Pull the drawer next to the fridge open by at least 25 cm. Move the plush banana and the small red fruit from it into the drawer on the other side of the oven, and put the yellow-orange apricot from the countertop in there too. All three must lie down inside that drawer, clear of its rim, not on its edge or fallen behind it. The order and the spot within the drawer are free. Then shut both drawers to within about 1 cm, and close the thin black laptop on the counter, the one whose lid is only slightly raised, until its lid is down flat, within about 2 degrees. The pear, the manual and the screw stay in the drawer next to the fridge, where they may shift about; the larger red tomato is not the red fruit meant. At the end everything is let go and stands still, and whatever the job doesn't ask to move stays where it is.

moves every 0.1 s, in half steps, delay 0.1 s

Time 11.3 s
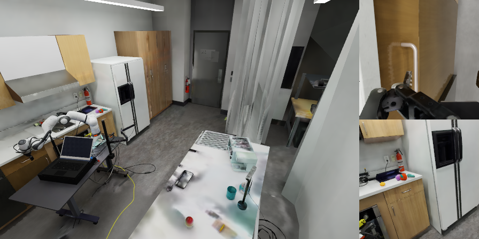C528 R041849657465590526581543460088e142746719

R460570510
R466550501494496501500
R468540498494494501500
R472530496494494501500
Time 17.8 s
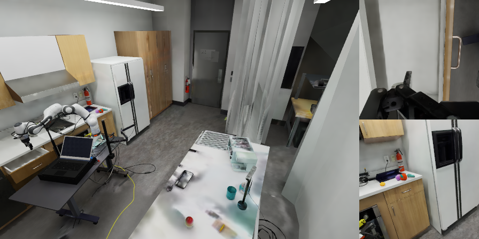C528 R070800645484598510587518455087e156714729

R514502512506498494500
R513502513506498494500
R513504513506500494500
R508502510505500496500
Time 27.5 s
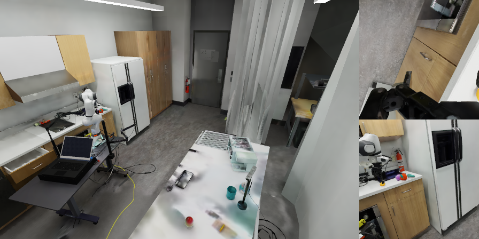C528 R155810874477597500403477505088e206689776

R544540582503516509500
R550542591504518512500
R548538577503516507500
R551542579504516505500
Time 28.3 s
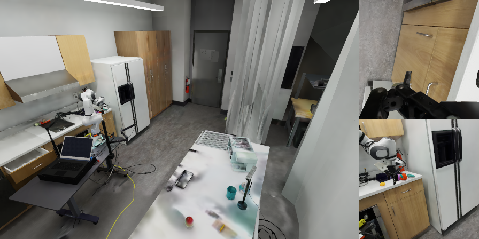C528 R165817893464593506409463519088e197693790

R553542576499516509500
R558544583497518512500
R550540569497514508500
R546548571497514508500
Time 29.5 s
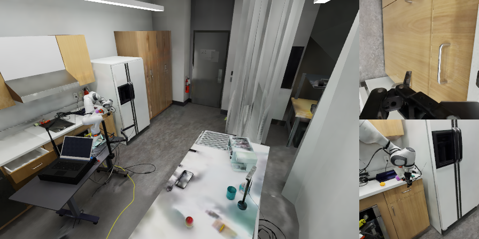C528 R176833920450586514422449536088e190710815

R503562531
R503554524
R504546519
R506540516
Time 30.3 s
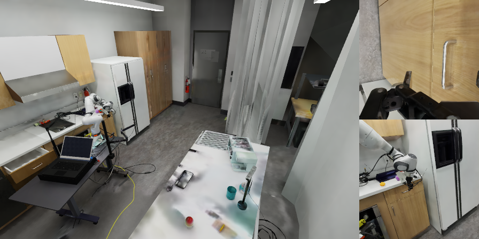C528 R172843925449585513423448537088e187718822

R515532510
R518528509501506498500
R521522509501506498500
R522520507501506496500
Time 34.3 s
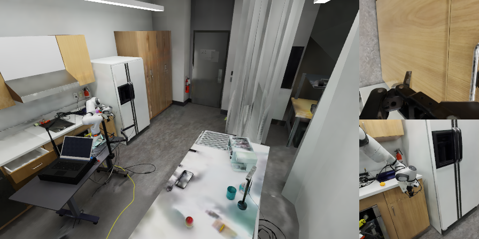C528 R164867930450586514423449538088e184735832

R521500490495500489500
R543502478490500479500
R569500464486500474500
R585500451484504473500
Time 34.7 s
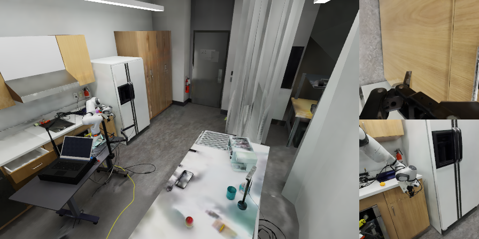C528 R166867930453587513421452537088e184735832

R603500441484506473500
R620500431485506478500
R632502424488506482500
R636502422490506486500
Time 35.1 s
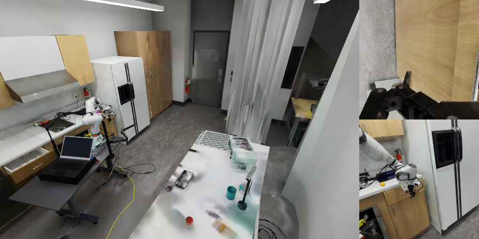C528 R174867927460591510417459538088e183733831

R637502420492504487500
R635502419493504488500
R632500419494502491500
R627500421494502491500
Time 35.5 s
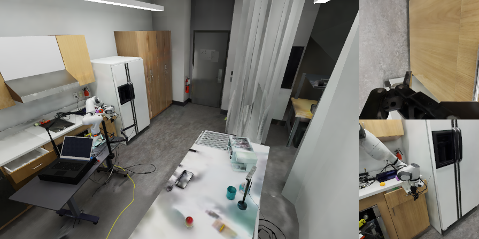C528 R189867920463592510417462541088e187729830

R624500421496502492500
R619498421496502492500
R617498421496502492500
R615498420496502492500
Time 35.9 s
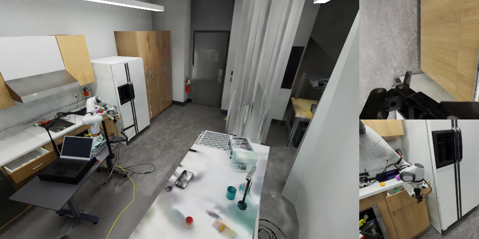C528 R203867913465593510416464541088e192726829

R614498422494502494500
R612498421494500494500
R612496421494500494500
R612496421494500494500
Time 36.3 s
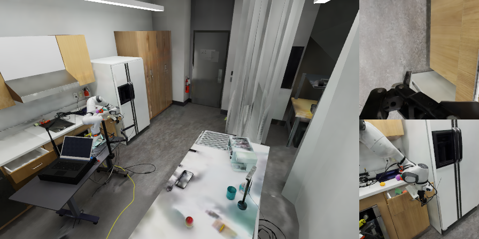C528 R217867907466593510416465541088e197723828

R611496420494500494500
R609496421493500496500
R608496420493500496500
R607496422493502496500
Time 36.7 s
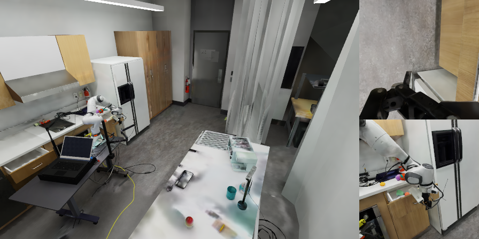C528 R231867900468594511415466541088e202722828

R605496421495502497500
R601496423495500497500
R597494425494500498500
R591494428494500498500
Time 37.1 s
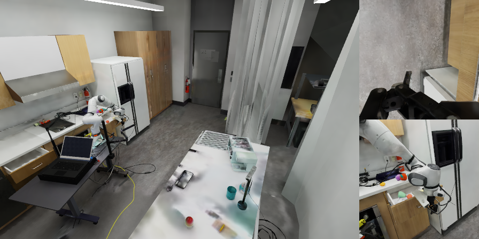C528 R245867894469594511415467541088e207721828

R564494439494500498500
R538494453494500498500
R517494463493500500500
R503494471493498500500
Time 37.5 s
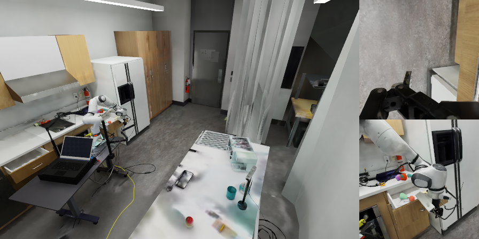C528 R255867889471595511415468542088e211721827

R505460470493498500500
R513426466493498500500
R520382463492498497500
R523348462493500496500
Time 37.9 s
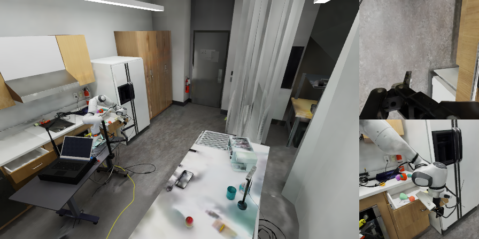C528 R257864888472596509413471540088e211719826

R499334468496488495500
R467338478499478497500
R435366486499466497500
R421394489499460497500
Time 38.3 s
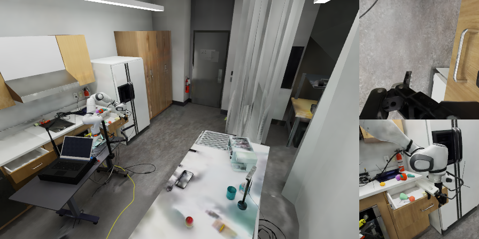C528 R261843887478597506408477531088e209708816

R417422491499458497500
R420438490499456497500
R425446491499454497500
R429448491502450497500
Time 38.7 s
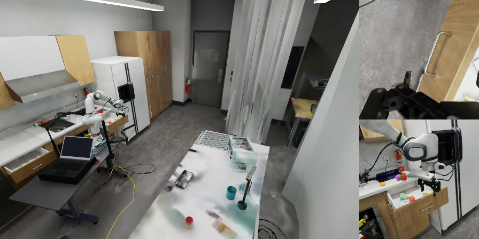C528 R251831890481598502402481508088e206701807

R429448491502450497500
R428448493502448497500
R428448493501448498500
R428448493501448498500
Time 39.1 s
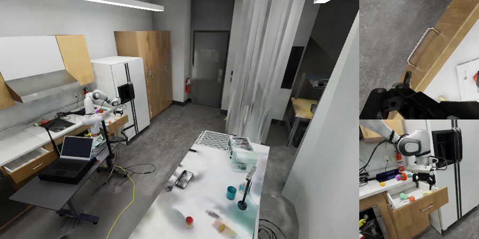C528 R242824893486599500403486482088e204698802

R430448494501448498500
R432446498502448497500
R432446498502448497500
R432446501501446496500
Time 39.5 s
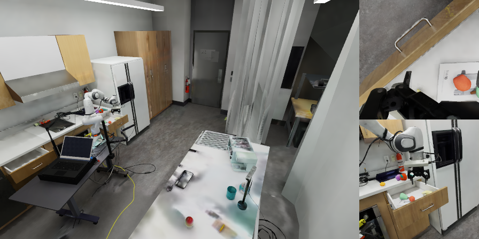C528 R233818896490600499410491457088e204696798

R434446502501446496500
R436446503501448496500
R438446503501448496500
R440446504499448494500
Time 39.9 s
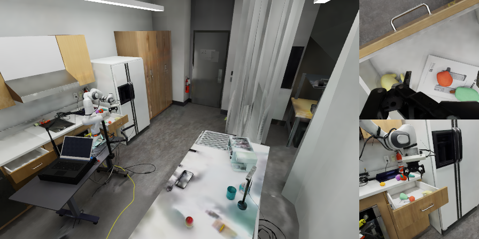C528 R223812899494600499425495434088e203694794

R441446502500448493500
R443446503500448493500
R451452499499456494500
R459458497498464496500
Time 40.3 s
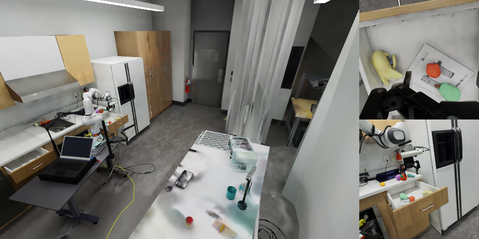C528 R214805902499600501445500416088e203693792

R478472490497476498500
R492480487497486498500
R499488483496494499500
R499490483
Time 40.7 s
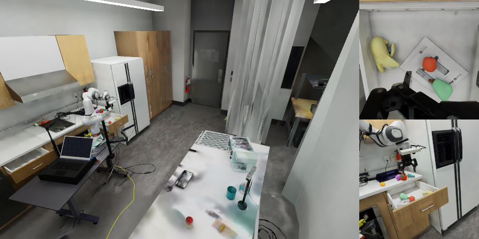C528 R210802903500600502456502410088e202693791

R499490483
R499490483
R500490486
R499492490
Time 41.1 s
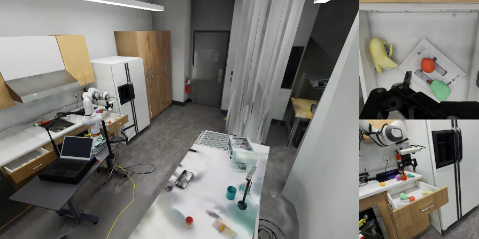C528 R211802902500600500456500410088e203693790

R499496494
hold
hold
hold
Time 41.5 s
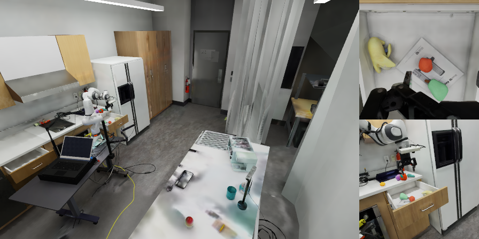C528 R210800901500600500457500410088e203693789

hold
R503504499
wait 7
R489528509
R476554518
R475556520
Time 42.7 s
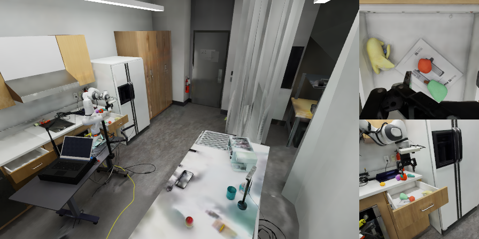C528 R210802901500600499457499410088e203693790

R468570527
R462578532
R459588537
R467570531
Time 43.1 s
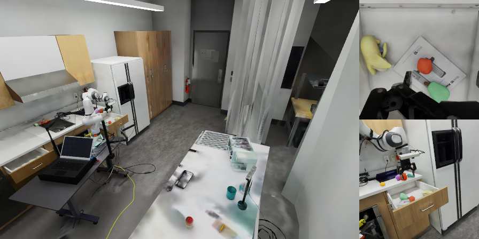C528 R206811902501600498456499410088e198695795

R469572532
R469574537
R462582542
R472566539
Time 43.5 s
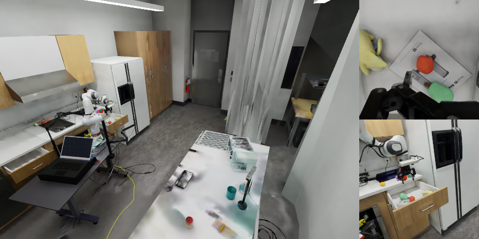C528 R201822904501600498456499410088e193699801

R474572543
R474574543
R474576543
R476570540
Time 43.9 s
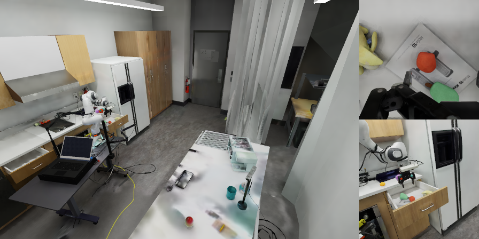C528 R197831907502600498456499410088e189704807

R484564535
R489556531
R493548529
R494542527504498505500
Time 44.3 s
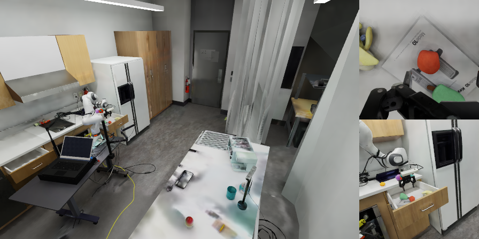C528 R194840908502600498456499410088e186708812

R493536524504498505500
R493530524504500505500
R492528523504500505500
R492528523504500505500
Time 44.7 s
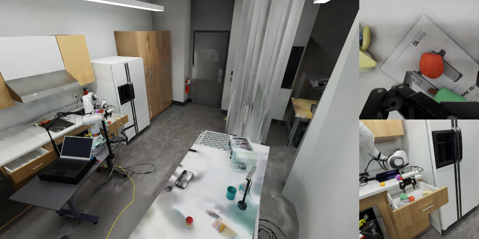C528 R194845909503600498456500410088e185711814

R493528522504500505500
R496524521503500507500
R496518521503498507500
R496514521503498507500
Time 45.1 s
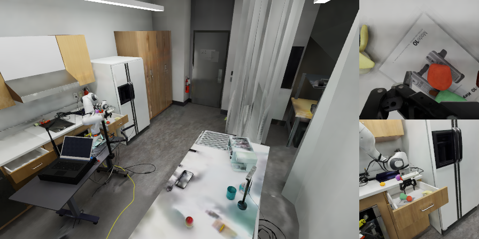C528 R194847909503600498456500410088e184712815

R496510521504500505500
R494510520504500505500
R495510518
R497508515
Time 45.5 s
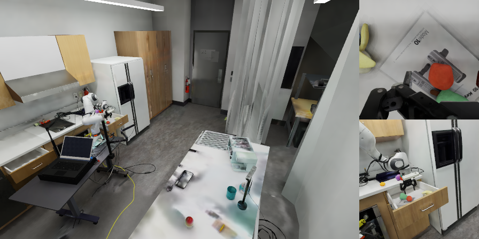C528 R193848910502600499456500410088e184713816

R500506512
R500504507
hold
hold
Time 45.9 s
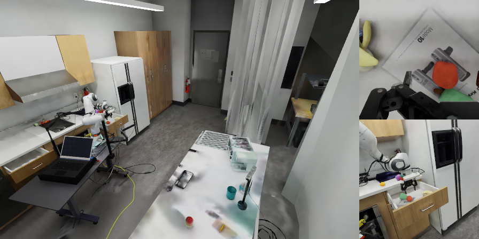C528 R193849912500600500456500410088e185714817

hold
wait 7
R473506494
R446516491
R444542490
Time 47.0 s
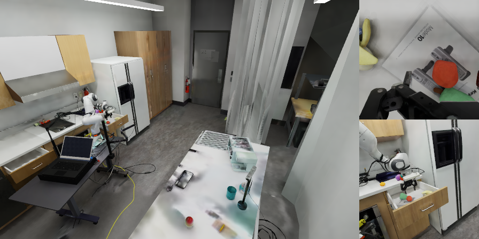C528 R192849912500600500457500410088e184714818

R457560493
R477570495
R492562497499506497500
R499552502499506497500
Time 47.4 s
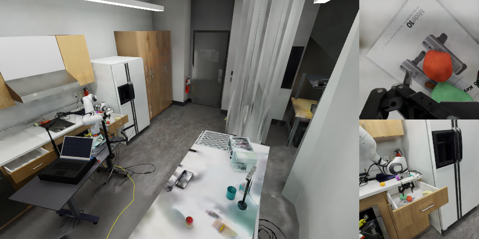C528 R185856911499600500459500409088e182717819

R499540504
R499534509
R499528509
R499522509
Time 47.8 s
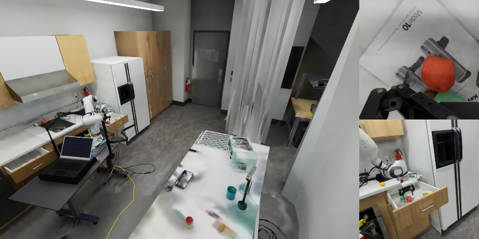C528 R185862910500600500458500409088e180720821

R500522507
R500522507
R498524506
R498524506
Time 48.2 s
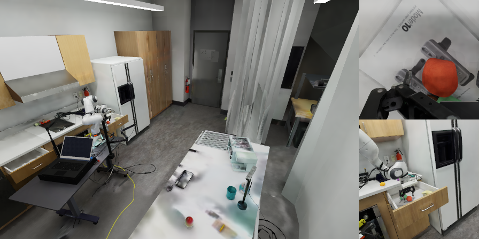C528 R185865910501600500457500410088e180722823

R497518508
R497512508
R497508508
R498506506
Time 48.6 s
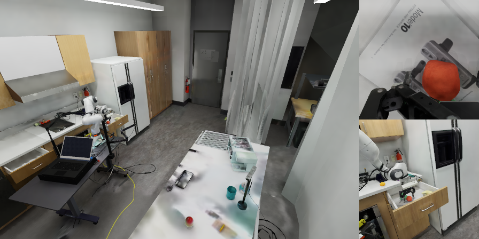C528 R185867910501600500457500410088e180723823

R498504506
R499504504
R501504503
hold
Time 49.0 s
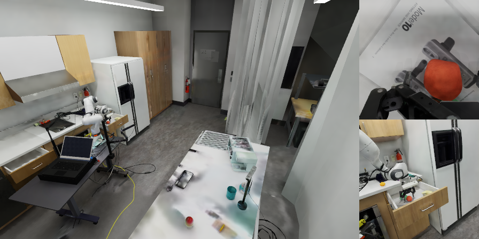C528 R185867911500600500457500410088e180724824

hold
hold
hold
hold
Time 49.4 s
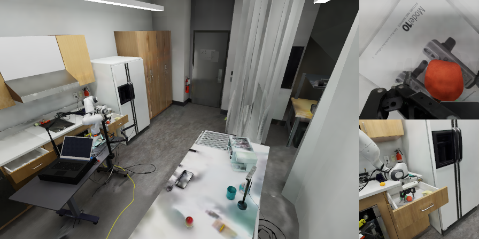C528 R185867911500600500457500410088e180724824

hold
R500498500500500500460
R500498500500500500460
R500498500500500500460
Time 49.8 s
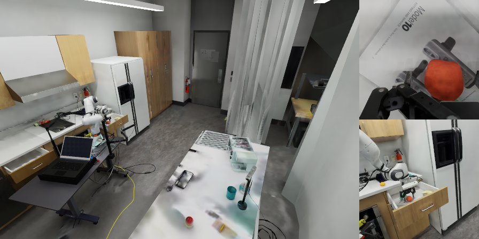C528 R185867911500600500456500410081e180724824

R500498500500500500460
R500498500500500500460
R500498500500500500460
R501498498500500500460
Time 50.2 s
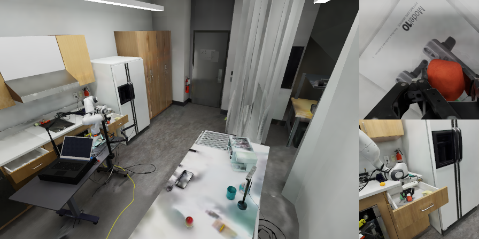C528 R185867911500600500456500410044e180724824

R501500498500500500461
R501500498500500500461
R501500498500500500461
hold
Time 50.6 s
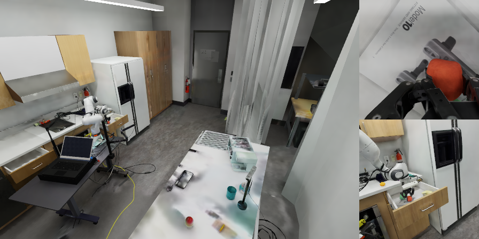C528 R185867911500600500456500410039e180723824

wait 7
R499464497
R499426497
R499380494
R499344487
R492326468
R487322451493498500490
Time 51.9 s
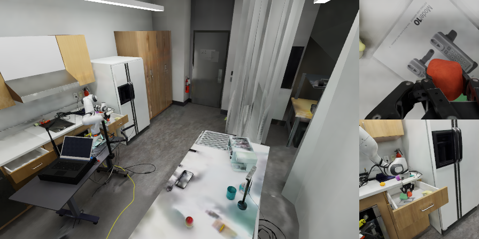C528 R185854915500600502456502410039e182717819

R476332427493498500490
R467344411493500500490
R451366389
R438384373
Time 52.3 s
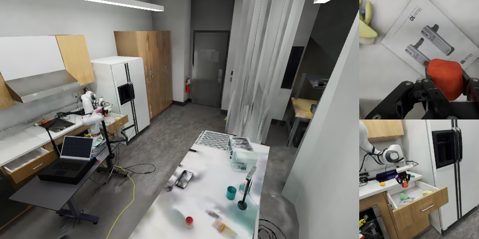C528 R181829910500600502456502410039e186704806

R437416370
R441440375
R450456383
R470470408
